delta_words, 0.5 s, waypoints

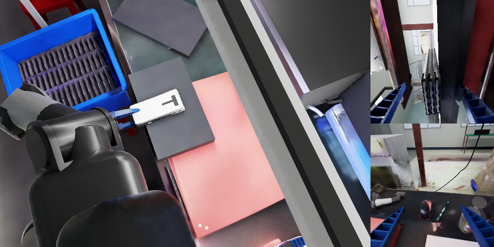R 353 913 -87, 83 29 47, 49 1 -87, 102. L -159 1047 345, 94 0 35, 0 100 0, 93. Camera 1158, 0 96 29, 100 0 0

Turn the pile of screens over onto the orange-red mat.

L right 0 tipaway 0 close 40
